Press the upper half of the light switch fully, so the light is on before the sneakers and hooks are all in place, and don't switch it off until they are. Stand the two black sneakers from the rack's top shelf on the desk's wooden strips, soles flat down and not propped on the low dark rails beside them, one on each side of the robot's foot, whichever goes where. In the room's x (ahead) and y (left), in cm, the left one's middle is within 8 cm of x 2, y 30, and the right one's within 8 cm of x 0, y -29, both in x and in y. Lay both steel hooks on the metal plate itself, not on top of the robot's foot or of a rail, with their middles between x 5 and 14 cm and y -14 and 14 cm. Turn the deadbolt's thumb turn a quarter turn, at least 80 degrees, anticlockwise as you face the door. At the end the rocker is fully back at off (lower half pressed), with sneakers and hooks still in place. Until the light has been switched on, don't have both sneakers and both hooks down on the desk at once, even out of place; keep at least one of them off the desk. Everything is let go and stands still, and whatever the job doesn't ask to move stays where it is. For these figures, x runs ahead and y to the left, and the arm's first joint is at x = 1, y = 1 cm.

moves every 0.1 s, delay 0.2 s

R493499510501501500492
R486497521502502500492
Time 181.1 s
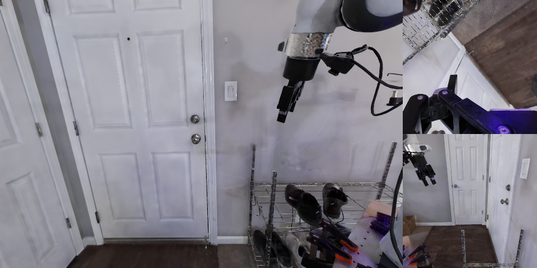C515 R565522376496595531435521427087e668463290

R472494543504503501478
R461491563505505501484
R451489578506507501469
R444490585505508500478
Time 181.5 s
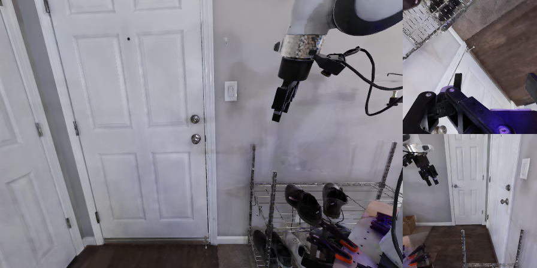C515 R561521381494594533435522427072e664460292

R441489588506509500466
R439489589507509500471
R441485590510512502466
R444482590513514503476
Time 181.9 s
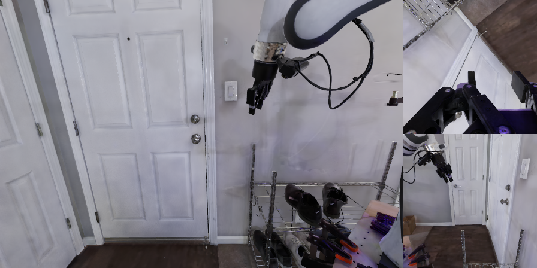C515 R548518404495591541430526433043e646450304

R450476591518518505475
R455471592522522507484
R464466587526525509488
R471463583529528510500
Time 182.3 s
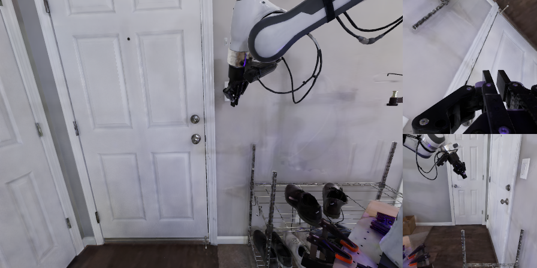C515 R535513430501584555421534449008e629445322

R482462575530529511500
R490462568531531511500
R494461564531531511500
R496462562532531512500
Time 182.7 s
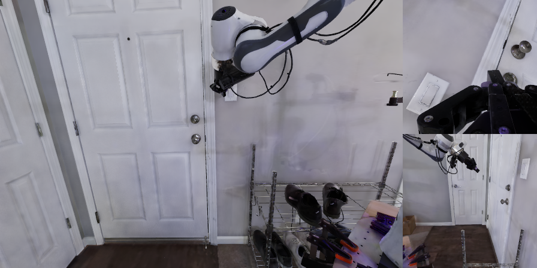C515 R528502454512563577409538482000e620446338

R501468563531530512500
R506476565530529511500
R513490563526526510500
R519500560522522509500
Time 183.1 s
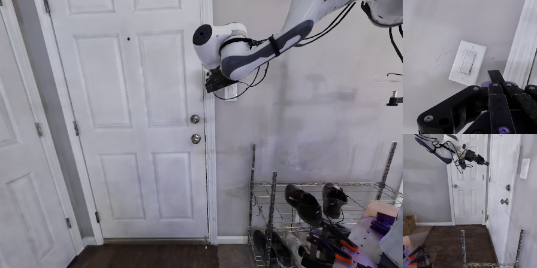C515 R530491472532537587407528522000e612451353

R518505548516517507500
R515504536512513505500
R508500519508508503500
R503497508505505502500
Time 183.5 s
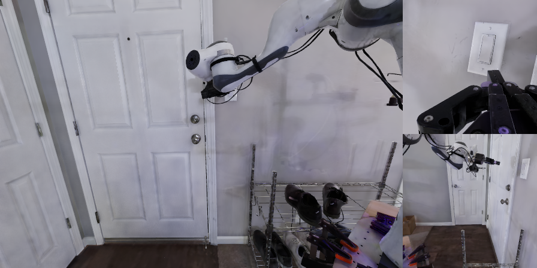C515 R536491488547521586412514545000e604459365

R501495501503503501500
R501495499502503500500
R502496499502503500500
R502498500502503499500
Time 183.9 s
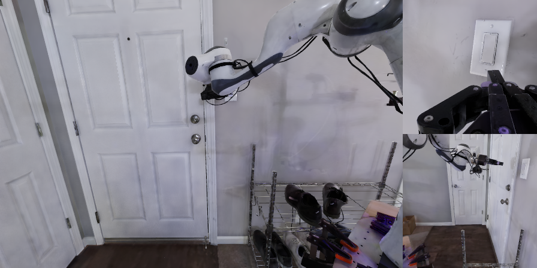C515 R536491492550519585413510549000e602462369

hold
hold
hold
hold
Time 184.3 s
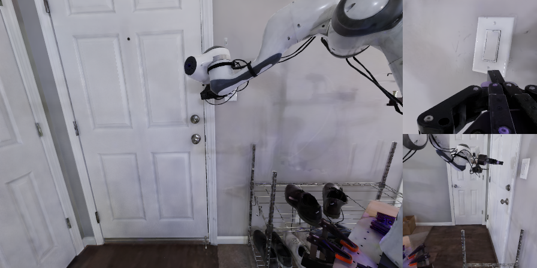C515 R537490492552517584414510551000e602462369

hold
hold
hold
hold
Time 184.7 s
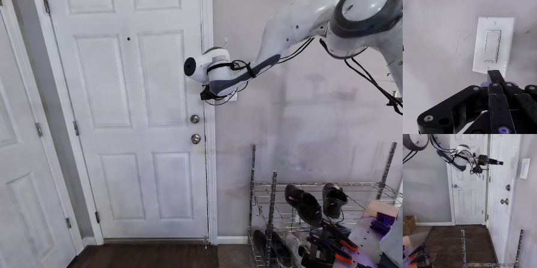C515 R537490492552517584415510551000e601463369

hold
R506502508
R511505517
R517509529
R520512539
R520515545499497501500
R520515548499497502500
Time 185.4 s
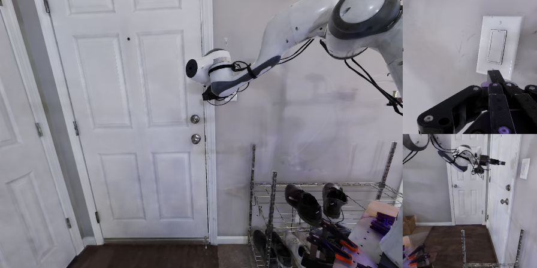C515 R541491496554516583416511553000e601464370

R519515546499497502500
R517514544499497502500
R511511537499497502500
R505508532499497502500
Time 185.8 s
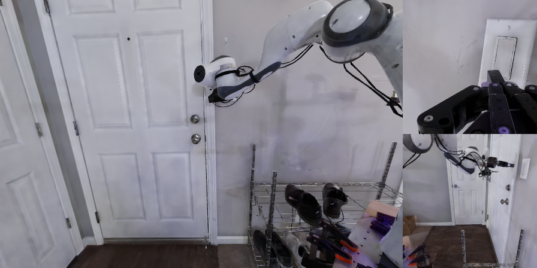C515 R549495508554516582416511553000e603466375

R499505524499497501500
R496503520499496501500
R495502516498496501500
R496501515498496500500
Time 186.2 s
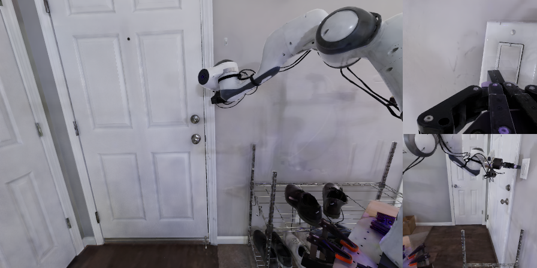C515 R552497516554516582416509554000e603469379

R496501514498497500500
R497501514498497499500
R497501512497497499500
R496501510497496499500
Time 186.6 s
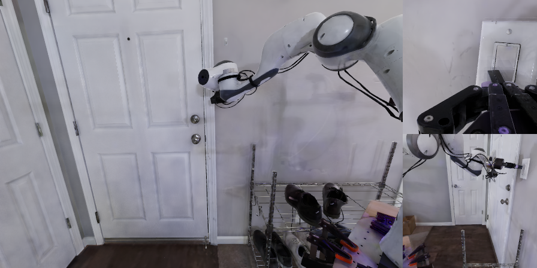C515 R552497518554516583416508553000e602471380

R496501508497496499500
R496501507498496499500
R497501506498497499500
R497501506498497499500
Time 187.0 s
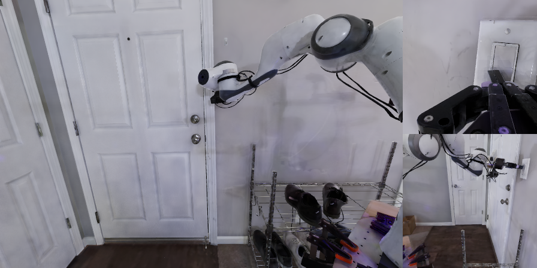C515 R552497519554516583416508553000e602472381

R498501505498497499500
R499501504
R500501503
R501501502
